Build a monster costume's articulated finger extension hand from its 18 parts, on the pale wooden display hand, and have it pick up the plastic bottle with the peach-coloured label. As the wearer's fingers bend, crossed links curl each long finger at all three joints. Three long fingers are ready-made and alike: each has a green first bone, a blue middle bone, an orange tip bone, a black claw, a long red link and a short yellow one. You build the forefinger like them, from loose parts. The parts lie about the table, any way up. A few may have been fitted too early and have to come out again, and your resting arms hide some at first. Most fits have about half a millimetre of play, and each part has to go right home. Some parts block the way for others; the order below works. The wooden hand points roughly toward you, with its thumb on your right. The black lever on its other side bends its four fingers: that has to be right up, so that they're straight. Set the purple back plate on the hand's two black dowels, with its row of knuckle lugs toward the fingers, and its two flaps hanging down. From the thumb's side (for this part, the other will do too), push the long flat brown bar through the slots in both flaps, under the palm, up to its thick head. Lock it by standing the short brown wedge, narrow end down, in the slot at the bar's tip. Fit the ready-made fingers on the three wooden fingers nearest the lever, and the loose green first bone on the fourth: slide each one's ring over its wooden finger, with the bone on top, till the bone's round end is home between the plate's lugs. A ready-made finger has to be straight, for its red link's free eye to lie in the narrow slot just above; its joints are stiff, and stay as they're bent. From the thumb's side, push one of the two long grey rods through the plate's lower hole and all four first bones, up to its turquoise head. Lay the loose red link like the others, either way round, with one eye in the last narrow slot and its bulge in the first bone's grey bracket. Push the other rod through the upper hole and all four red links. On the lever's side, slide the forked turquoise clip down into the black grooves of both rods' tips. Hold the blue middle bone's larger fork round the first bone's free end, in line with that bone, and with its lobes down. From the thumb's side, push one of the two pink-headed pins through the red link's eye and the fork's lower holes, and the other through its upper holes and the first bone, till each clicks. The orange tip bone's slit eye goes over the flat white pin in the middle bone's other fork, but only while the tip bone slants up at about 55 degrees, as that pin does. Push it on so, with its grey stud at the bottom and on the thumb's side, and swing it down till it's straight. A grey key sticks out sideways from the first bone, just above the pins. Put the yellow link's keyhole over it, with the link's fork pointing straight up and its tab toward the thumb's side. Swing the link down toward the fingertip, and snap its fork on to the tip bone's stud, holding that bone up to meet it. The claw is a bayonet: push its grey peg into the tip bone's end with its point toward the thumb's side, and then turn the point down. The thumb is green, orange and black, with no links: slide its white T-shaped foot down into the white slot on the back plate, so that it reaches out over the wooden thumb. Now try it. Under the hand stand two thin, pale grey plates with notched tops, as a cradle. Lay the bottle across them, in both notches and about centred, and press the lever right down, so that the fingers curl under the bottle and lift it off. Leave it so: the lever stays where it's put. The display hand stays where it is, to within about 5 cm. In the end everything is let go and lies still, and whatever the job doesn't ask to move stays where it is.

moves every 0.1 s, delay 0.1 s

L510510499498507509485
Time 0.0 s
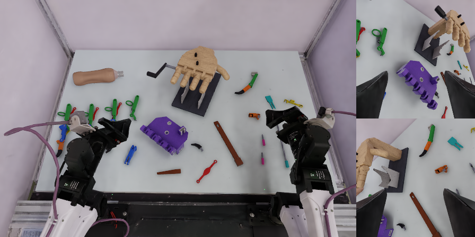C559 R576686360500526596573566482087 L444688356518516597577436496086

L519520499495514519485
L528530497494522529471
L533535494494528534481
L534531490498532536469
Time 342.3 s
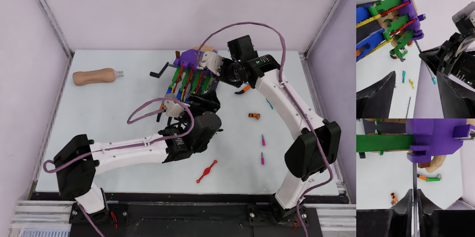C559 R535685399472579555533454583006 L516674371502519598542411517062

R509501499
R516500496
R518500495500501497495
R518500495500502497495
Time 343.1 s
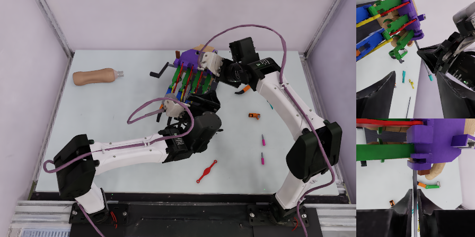C559 R534686400466576556532453583006 L516674371502519598542411517062

R509500496499502497495
R506500497499502498495
R504500498
R503501498
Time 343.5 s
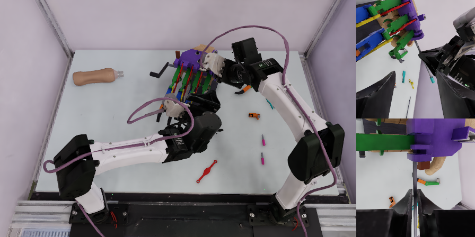C559 R536685399468576556532453582006 L516674371502519598542411517062

hold
hold
hold
hold
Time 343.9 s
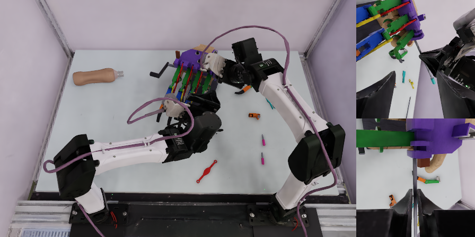C559 R537685398469577556532453582006 L516674371502519598542411517062

R498501501
R496501502
R495501502
R495500502
R494500503
R493499503
R492499503
R490498503
R489498503
R488497504
R487497504
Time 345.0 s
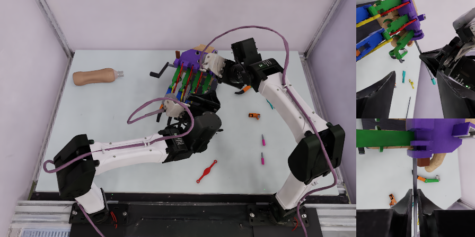C559 R537685398471577557532452582006 L516674371502519598542411517062

R486497504
R485497505
R485497505
R485497505
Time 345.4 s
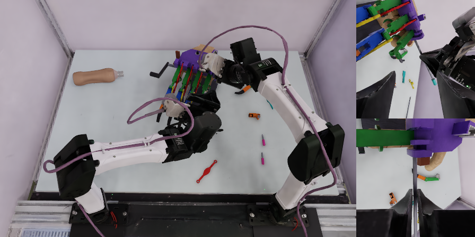C559 R537685398472578557532452582006 L516674371502519598542411517062

R485498505500498503495
R485498505500498503495
R486498505501498503495
R487498505501498503495
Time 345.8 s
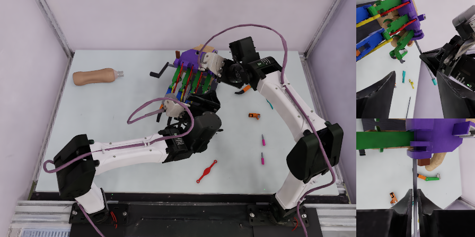C559 R536685398473578556533453582006 L516674371502519598542411517062

R490498504501498503495
R491498503501498503495
R491498503502498503495
R492498503502498503495
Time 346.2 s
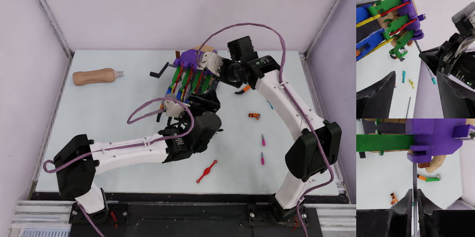C559 R536685399473579555533453582006 L516674371502519598542411517062

R492498503502498502495
R492498503502498502495
R492498504502498502495
R493498505502498502495
R493499506502498502495
R494500506502498502495
R494501505502498502495
R493502505502498502495
R493502504502498502495
R493502502502498502495
R493502501502498502495
R493502500501498502495
R493501500501498502495
R493500499501498502495
R493499498501498502495
R493498498501498502495
R493497498501498502495
R494495498501498502495
R494495499501498502495
R494494500501498502495
R495493501501498502495
R495493502501498502495
R495493503502498502495
R496494504502498502495
R496495505502498502495
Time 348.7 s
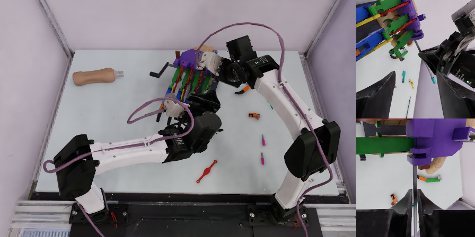C559 R535685399473579555533454582006 L516674371502519598542411517062

R496495505502498502495
R496496506502498502495
R496498506502498502495
R496498505502498502495
R496499503502498502495
R495498502502498502495
R495498502502498502495
R496498502502498502495
R496498501502498502495
R496498501502498502495
R496498501502498502495
R496498501502498502495
R497497501
R499497500
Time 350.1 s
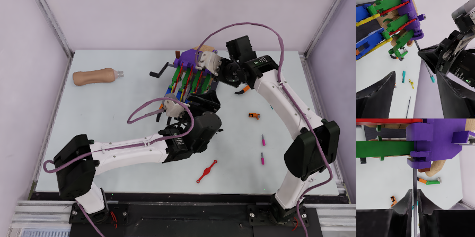C559 R534685399471578555533454582006 L516674371502519598542411517062

R500497500
R498498502
R495500503
R495500504
R493501505
R491501506
R490501507
R490501508
R492501508
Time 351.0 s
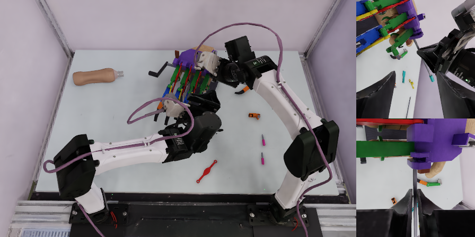C559 R532685399470578555532454583006 L516674371502519598542411517062

R493500509
R500500500500500500495
R500500500
hold
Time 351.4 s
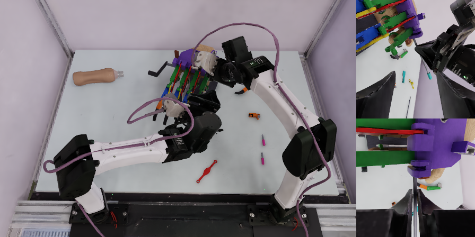C559 R530686400468577556532454583006 L516674371502519598542411517062

hold
R501500500500500500520
R501500500500500500520
R503501500500501499518
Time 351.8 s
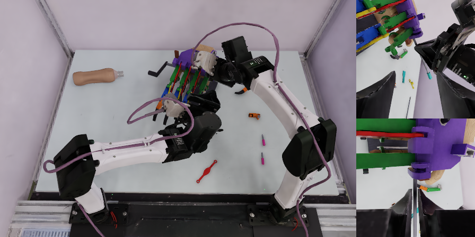C559 R527685400464575556532453583015 L516674371502519598542411517062

R519507498497505494500
R525510498496507493500
R524509497496506493500
R521509497496506493500
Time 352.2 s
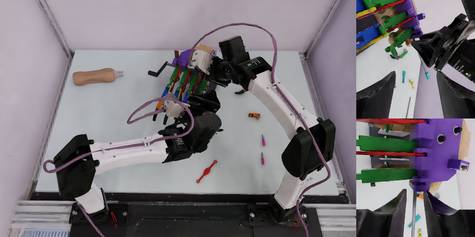C559 R524683401460573556531453583024 L516674371502519598542411517062

R518508496496504494500
R511506496497503496500
R505504497
R501501498
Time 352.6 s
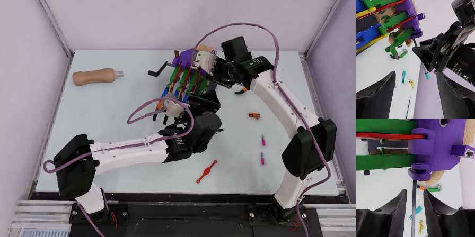C559 R529685400467576555532454583024 L516674371502519598542411517062

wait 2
R498499500
R498499500
R498499500
hold
R512500495
R525501490
R538501485
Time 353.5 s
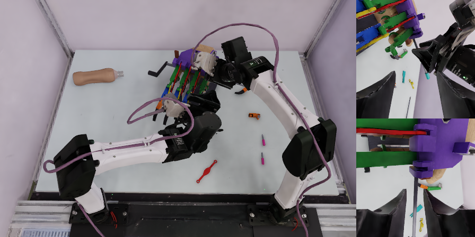C559 R531687399468577555532455583024 L516674371502519598542411517062

R542496484
R533492487503497502500
R525495489503496502500
R518500491502495502500
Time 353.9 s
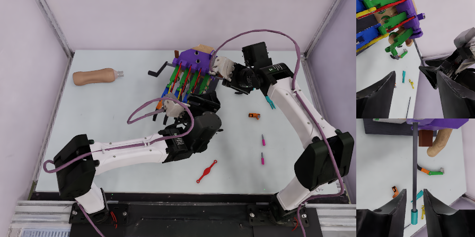C559 R545686394471578556534454582024 L516674371502519598542411517062

R515505491500496501500
R512504493501496502500
R506501496501496502500
R504500496501496502500
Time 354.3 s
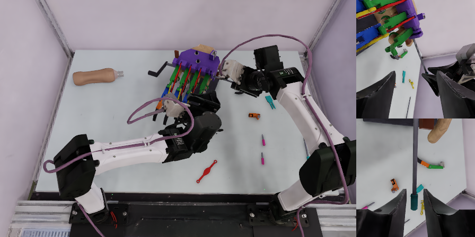C559 R551687391471578556533454582024 L516674371502519598542411517062

R503500498501497502500
R504501497501497502500
R505502496
R505502496500498502500
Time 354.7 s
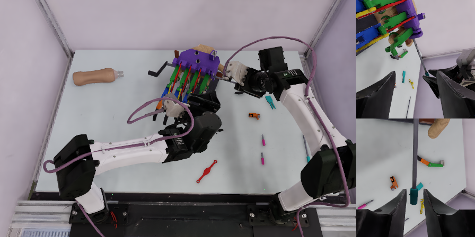C559 R554687391470578556533454582024 L516674371502519598542411517062

R505501496501498502500
R502501497500498502500
R500502497500497502500
R497501499500497502500
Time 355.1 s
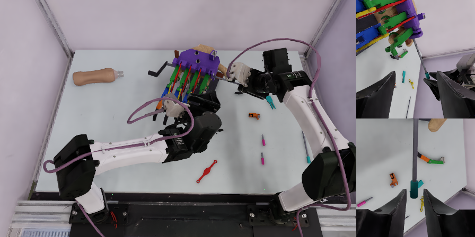C559 R556687390470578556533453582024 L516674371502519598542411517062

R496501499500497502500
R496501499
R497501499
R497501499
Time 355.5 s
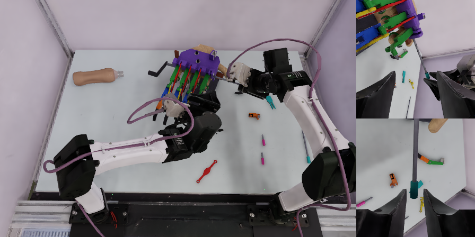C559 R556687390469577556532453582024 L516674371502519598542411517062

R498501499
hold
hold
hold
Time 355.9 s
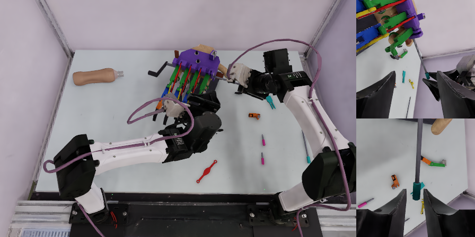C559 R555688389468577554531455583024 L516674371502519598542411517062

hold
hold
hold
hold
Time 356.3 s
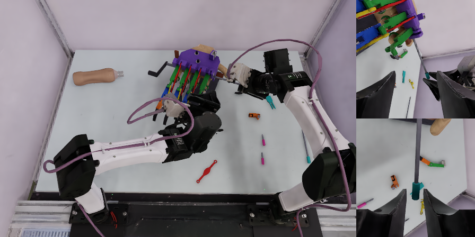C559 R555687390467577555532454583024 L516674371502519598542411517062

hold
R501501500500501500495
R501501500500501500495
R501500500500501500495
R501499500500500500495
R500499500500500500495
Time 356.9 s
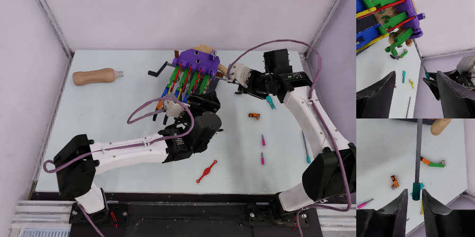C559 R555688389467577555532454583019 L516674371502519598542411517062

R500499500500500500495
R501499500500501500495
R501499500500501500495
R501499500500500500495
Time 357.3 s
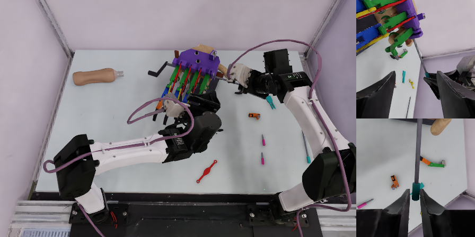C559 R555688390467577555532454583013 L516674371502519598542411517062

R501499500500500500495
R500499500500500500495
R500499500500500500495
R500500500500500500508
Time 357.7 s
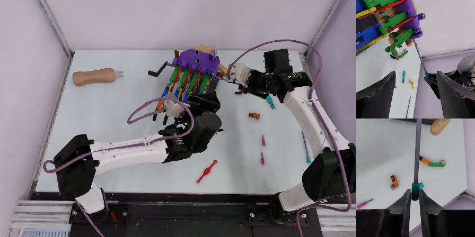C559 R555688390467577555532454583011 L516674371502519598542411517062

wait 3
R500498500
R500497500
R500495501
R500494501
R500494501
R500495501
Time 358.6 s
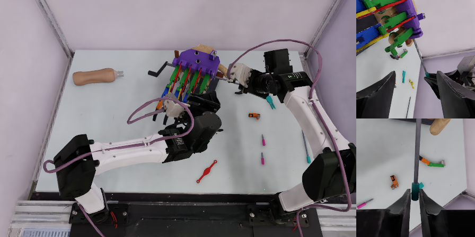C559 R555687390467577555532454583012 L516674371502519598542411517062

R500496501
R500496500
R500497501
hold
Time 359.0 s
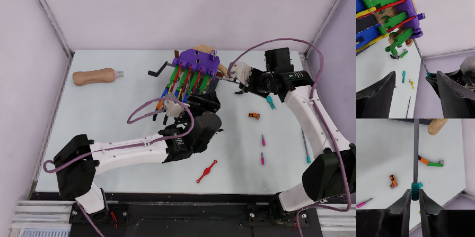C559 R555686390467576556532453583012 L516674371502519598542411517062

hold
hold
R497501502
R494501503
R493501503
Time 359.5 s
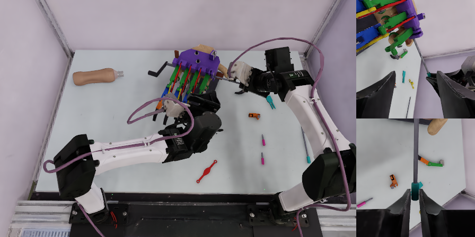C559 R555686390467577555532454583011 L516674371502519598542411517062

R491501505
R489501506
R488501507
R485501507
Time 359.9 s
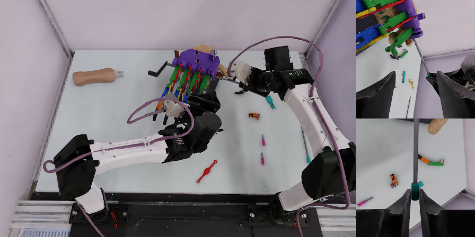C559 R555686390469578555532454583011 L516674371502519598542411517062

R482500507
R482500507
R481500507
R480500508
